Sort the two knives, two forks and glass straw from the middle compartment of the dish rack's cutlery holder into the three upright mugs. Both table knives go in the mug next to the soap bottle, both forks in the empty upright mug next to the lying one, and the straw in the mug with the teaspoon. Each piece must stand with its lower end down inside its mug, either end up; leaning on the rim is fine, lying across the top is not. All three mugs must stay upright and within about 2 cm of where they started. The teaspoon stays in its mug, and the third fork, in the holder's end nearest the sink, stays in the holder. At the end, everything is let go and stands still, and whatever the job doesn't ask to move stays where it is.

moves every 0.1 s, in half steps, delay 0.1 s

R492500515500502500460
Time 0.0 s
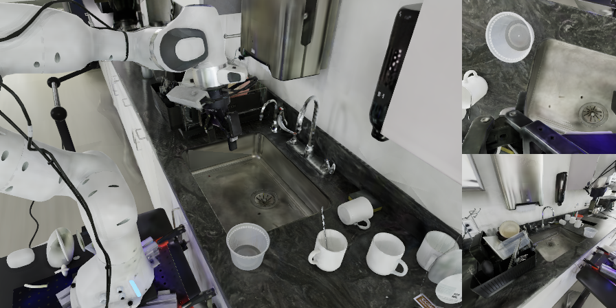C536 R494627429515597482437523575084e391555366

R485500528502502500460
R467500562504506501460
R453498592508510503461
R439496626513516504470
R432492649517520506480
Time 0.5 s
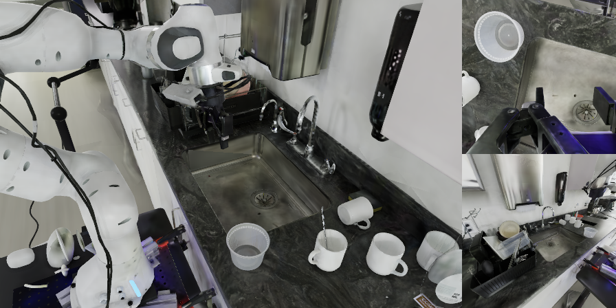C536 R489628436514598484439521577048e391555367

R430492664521524507489
R428492670523528509500
R429492672523530509500
R429492672523530509500
R427492672524530511500
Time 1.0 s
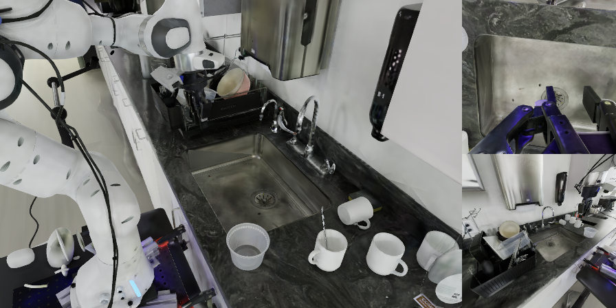C536 R474628467509600497452507587032e397551373

R425490675524530511500
R423490675524530511500
R423488675524530511500
R421486675524528513500
R421486675524528513500
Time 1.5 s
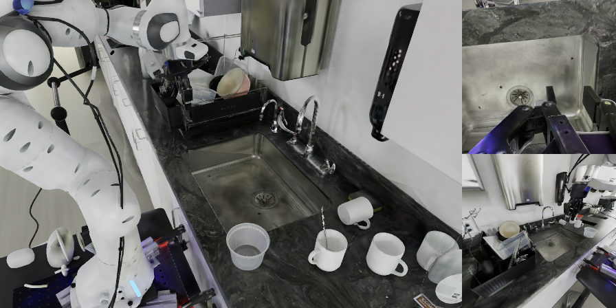C536 R461627493506599509466494594032e403548381

R421484675522528513500
R421484677522528513500
R427484674522528513500
R434482671522528511500
R443484660520526512500
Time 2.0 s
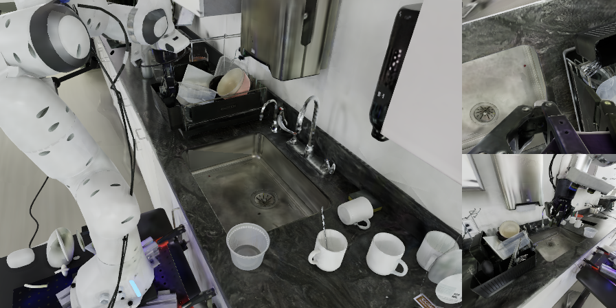C536 R444625525504597524484477596032e415546394

R448486653517524510500
R457492638515520510500
R463496627515518510500
R471502608514516512500
R475508594513514510500
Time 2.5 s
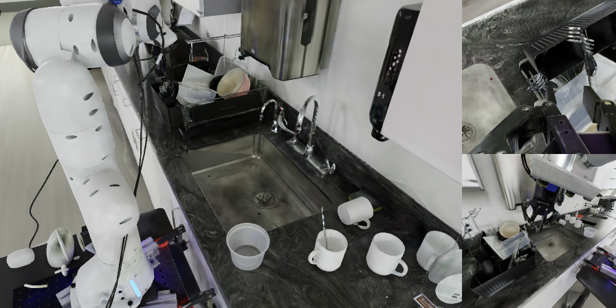C536 R436625547505594533497467595032e429547406

R481512571509510509500
R484514552507508507500
R492508535505506505500
R497500523504504503500
R500494516
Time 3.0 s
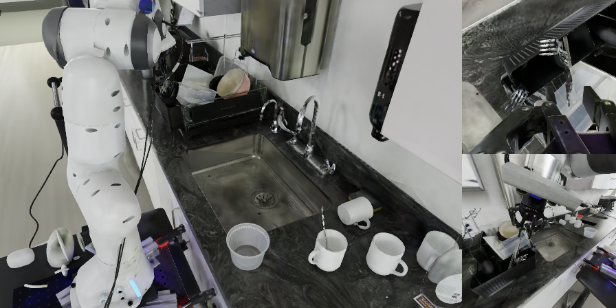C536 R433628555502593536503464593032e437550413

R501490512
R501490512
R501490510
R501492510
R501496506
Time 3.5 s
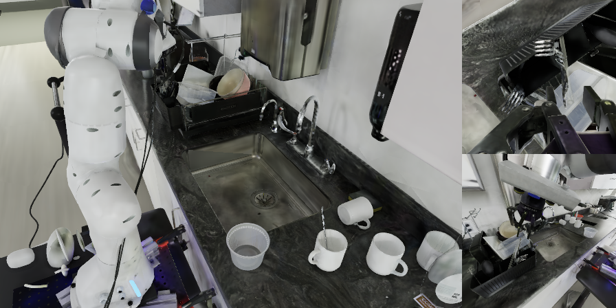C536 R433627556502593537503463593032e437550414

R500500504
hold
hold
hold
hold
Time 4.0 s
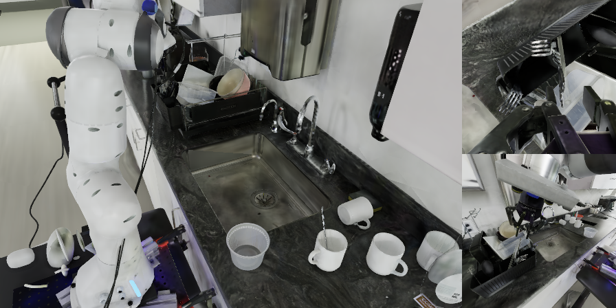C536 R433627557503593537504463593032e438550414

hold
R500502504
R503506510
R502508514
R502508514
R501512512
R501514512
R501512510
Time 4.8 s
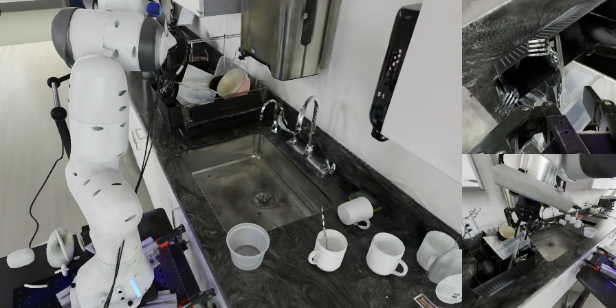C536 R434629558503593537504463593032e440551416

R499514510
R499514510
R499512508
R499514508
R501514508
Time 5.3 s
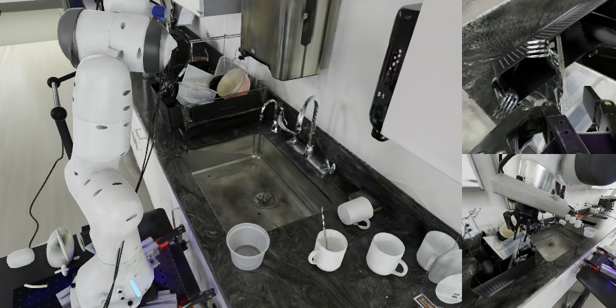C536 R434631560503593537504463593032e441552418

R501512508
R501514508
R501516506
R499514506
R499516504
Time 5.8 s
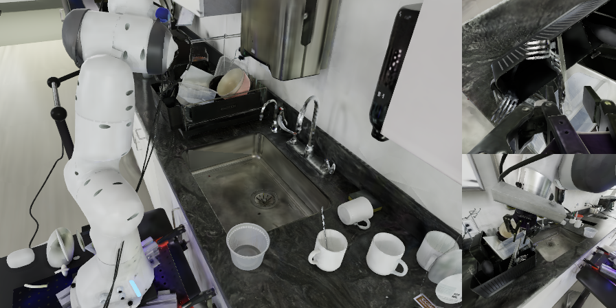C536 R434634561503593537504463593032e442553420

R500516504
R500514504
R500516502
R500518502
R500514500
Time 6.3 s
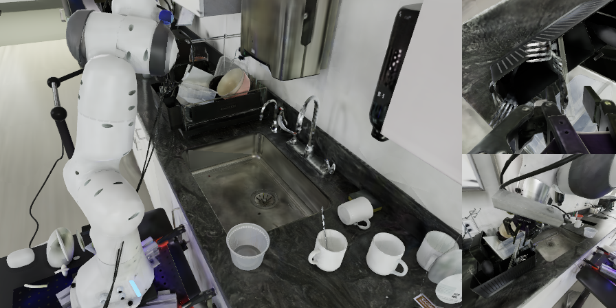C536 R434637562502593537504463593032e443554421

R500510500
R500506498
R500502498
R500502496
hold
R501502496
R501502496
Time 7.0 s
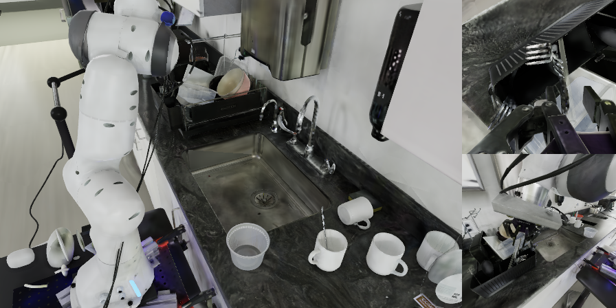C536 R434638562502593537504463593032e444555422

R501502496
R501500496
R501500496
R501498496
R501498496
R501496496
R503496496
R502496498
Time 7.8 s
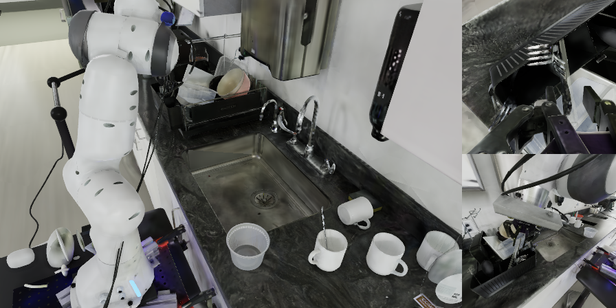C536 R434639562502593537504463593032e444555422

R502498498
hold
hold
hold
hold
R500500500500500500468
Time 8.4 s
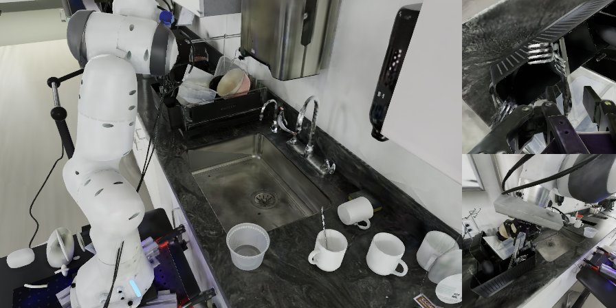C536 R434638562503593537504463593032e443554421

R500500500500500500468
R500500500500500500471
R500500500500500500481
R500500500500500500490
hold
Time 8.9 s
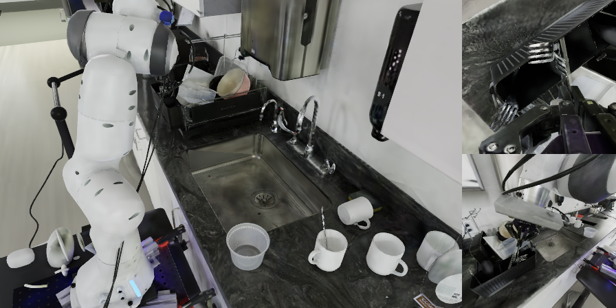C536 R434639562503593537504463593004e443554421

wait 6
R503484494496500500496
R504470487492500501496
R511438478492500501496
R514410470494500501496
R518386464
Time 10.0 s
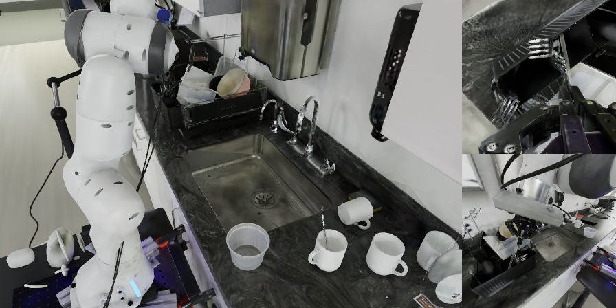C536 R435635560504593536505464593004e442553420

R519372459496496502496
R517370458496496502496
R515372460496494502496
R511388462494494503496
R508400465495492505496
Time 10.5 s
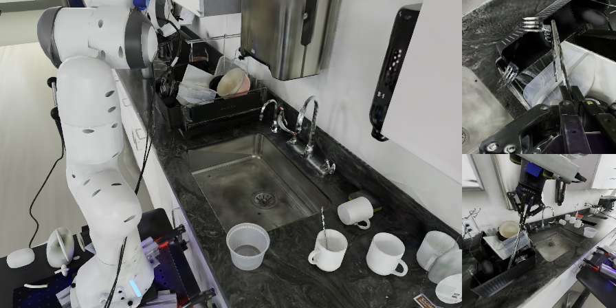C536 R441611554506593536506464593004e434549411

R503418471495492507496
R503430477497492506496
R500448482497494506496
R500460486497494506496
R497474490497492506496
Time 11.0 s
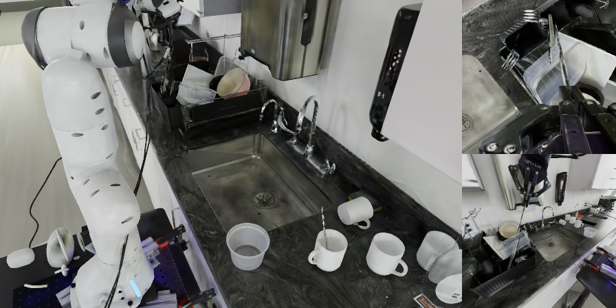C536 R442599550507593536506464593004e430547407

R495484493497492506496
R495490495495492507496
R495492495495494507496
R496492497497494506496
R496492499497494506496
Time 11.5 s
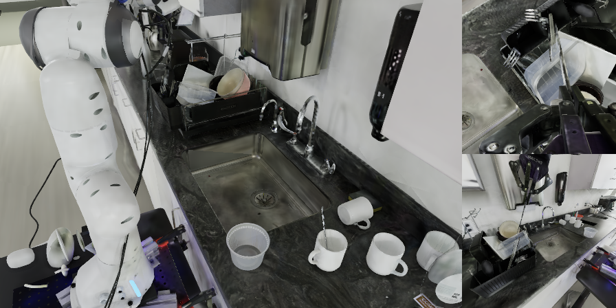C536 R442598549507593535505465593004e430547406

R496492499497494506496
R496496500499496506496
R497498504
R497502504
R497504504
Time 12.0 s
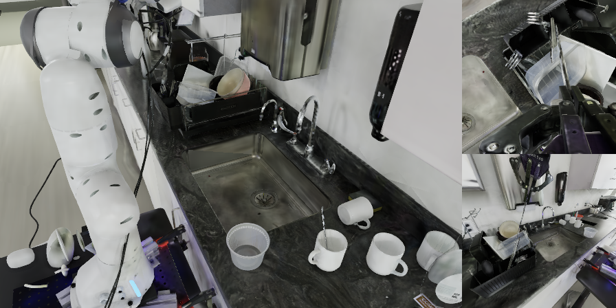C536 R442597549503594534504466594004e430547406

R496504502
R496502502
hold
hold
hold
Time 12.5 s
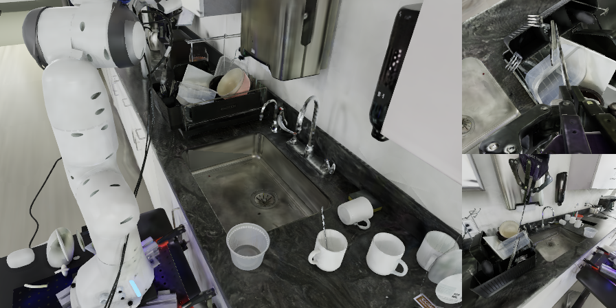C536 R442597549503594534504466594004e431547407

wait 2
R505486495
R509470491500502498496
R521440471498502496496
R533416454495504495496
R561406420493508491496
R584404393491510489496
R607428372490512485496
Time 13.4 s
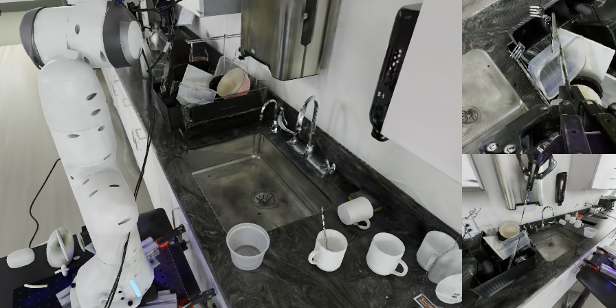C536 R447586544505595532506468595004e429547405

R622450358488514483496
R627482353488514483496
R631506351488516483496
R633524351488516481496
R635534350488516481496
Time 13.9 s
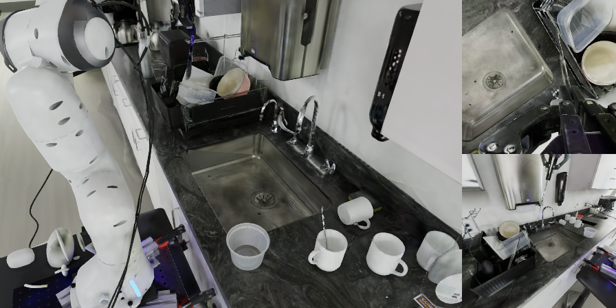C536 R473578519515596523511475596004e420545396

R633538351490516481496
R635540350489516479496
R637540354491516477496
R639542356491516475496
R642542358489516473496
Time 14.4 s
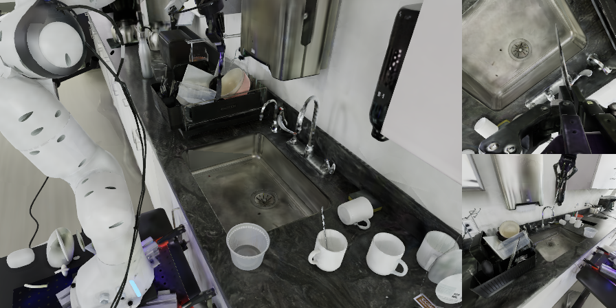C536 R495584498523596515518480596004e413545390

R642542358489514473496
R642542358489514473496
R640542358487514473496
R638540358487514475496
R636540358487514475496
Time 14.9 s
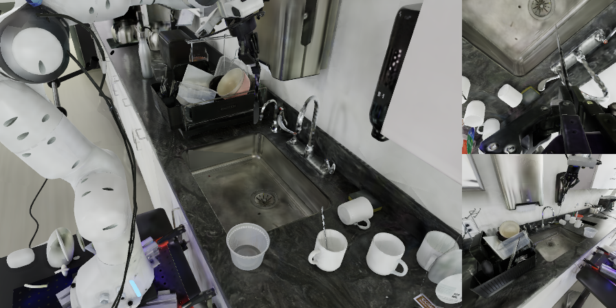C536 R523593472536593505527485595004e411546389

R636538360487512475496
R634538361485512476496
R634540365485512478496
R635542368485512478496
R637542370485512480496
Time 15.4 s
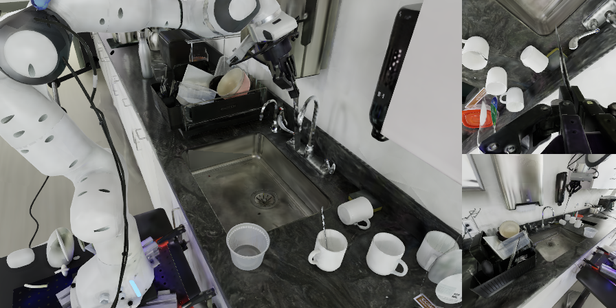C536 R545599449545589494535488593004e414545389

R637542370485512480496
R637542372486512482496
R638542374486512482496
R640542380486514482496
R643540384486514482496
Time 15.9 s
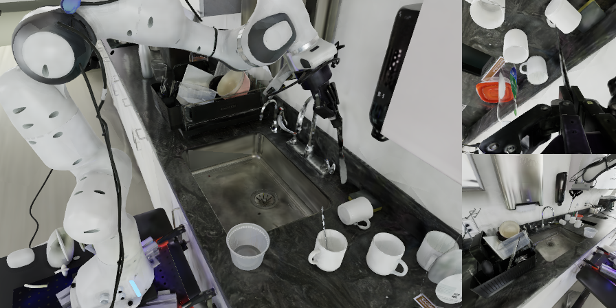C536 R572608422553583481543493590004e427545391

R648538393486514482496
R653538399488512483496
R651536417488512485496
R649534431490510485496
R640530457490508487496
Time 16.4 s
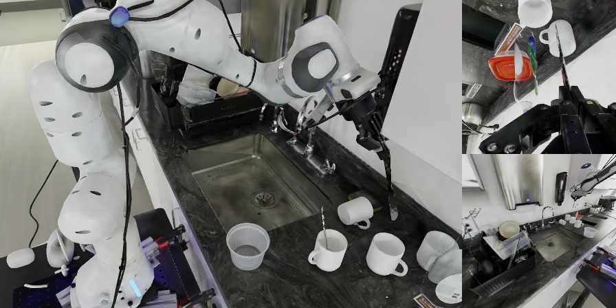C536 R593615403556577470551497586004e444546390

R632526476490506487496
R614518496493504489496
R599512506493504491496
R576506513493502493496
R556500515493502493496
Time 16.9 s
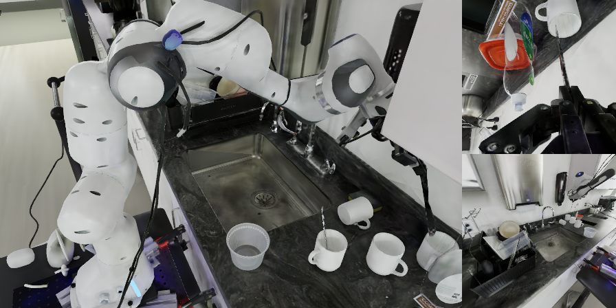C536 R613621397558574465555497583004e462552388

R536498514493500495496
R522494511493500495496
R513494506494500497496
R509494505494500497496
R507496505494500497496
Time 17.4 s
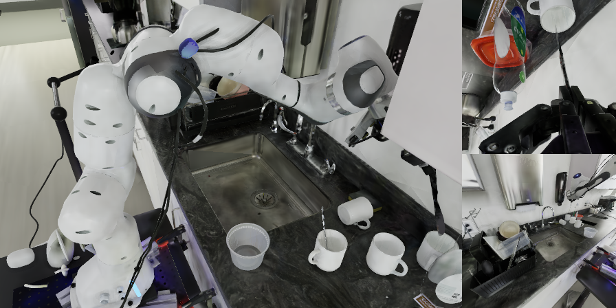C536 R617621399558573465555496583004e467555388

R507496505494500497496
R505498505494500497496
R504500503
hold
hold
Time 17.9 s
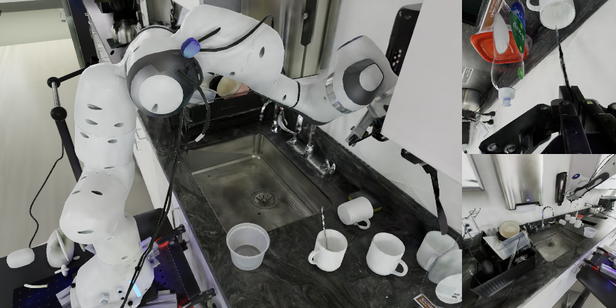C536 R618621400559571462555498583004e468555389

hold
hold
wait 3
R500512504502498500496
R503526506
R506548501504498498496
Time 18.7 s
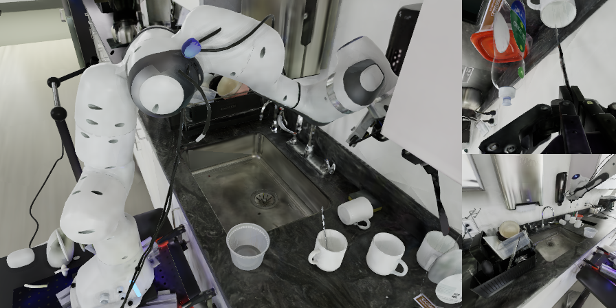C536 R618621399559571462556498583004e468555389

R510566499505496495496
R513578494507494493496
R513582490507494493496
R513582488507494493496
R511578489507494495496
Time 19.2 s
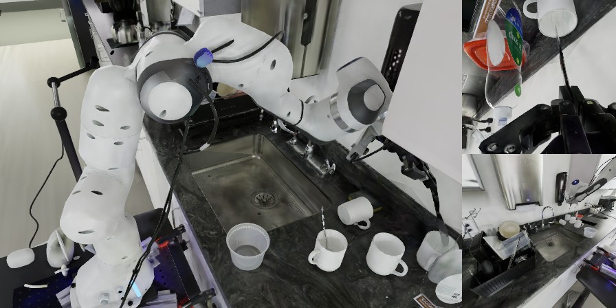C536 R621632398561570463555496584004e472558389

R507572491507494495496
R503568492507496495496
R499554494507496495496
R496544497506496497496
R492526501506496497496
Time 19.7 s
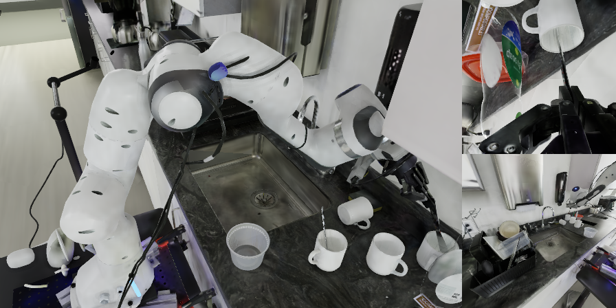C536 R624646394563569466554492584004e477561388

R493512505506496497496
R491504507
R491502505
R489502505
R488502503
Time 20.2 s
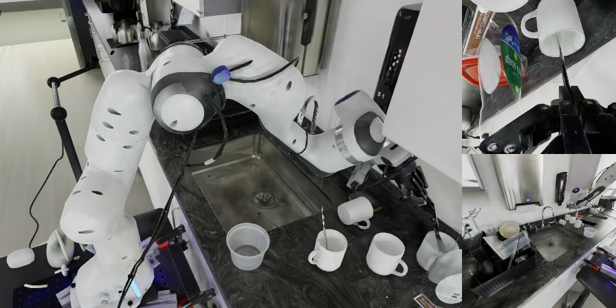C536 R624647395564569467553491584004e478562387

R488502503
R490498501
R490494499
R492492499
R494494499
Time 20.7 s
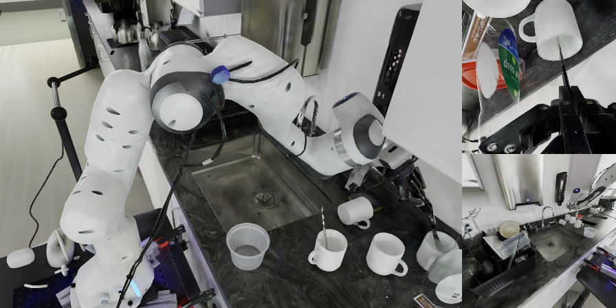C536 R623648395565569469552490585004e477561387

R496496499
hold
hold
hold
hold
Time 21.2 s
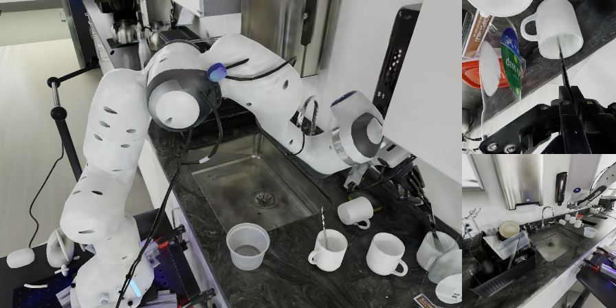C536 R622647395565569469552490585004e476561387

hold
R504502501
R504502501
R504502501
R504502501
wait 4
R504502500500500500533
R504502500500500500533
R504502500500500500531
R504502500500500500522
R504500500500500500513
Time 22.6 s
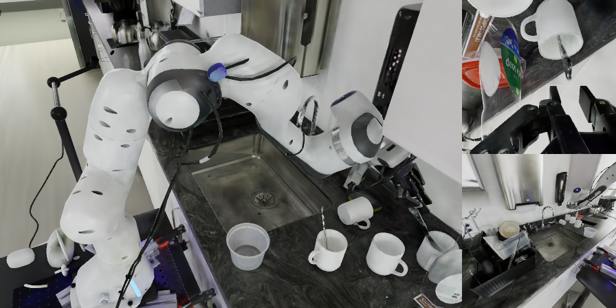C536 R622647395565569469552490585033e477561387

hold
hold
hold
hold
hold
